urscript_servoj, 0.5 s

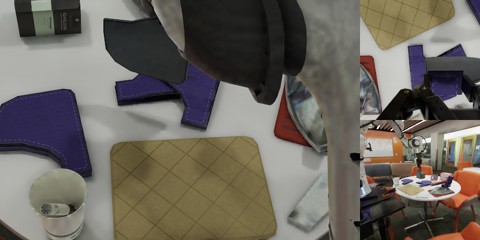R joints 22 34 -15 -96 10 128 24, 666 115 250, -2 -1 -100, 36 93 -1, 49. Camera -14 191 871, 60 -9 -79, -5 -100 8
servoj([0.3885, 0.5897, -0.2535, -1.6789, 0.1727, 2.2349, 0.4147])
rq_move(112)

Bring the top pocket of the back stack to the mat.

servoj([0.3342, 0.4880, -0.1681, -1.9628, 0.1255, 2.4463, -0.0126])
rq_move(228)
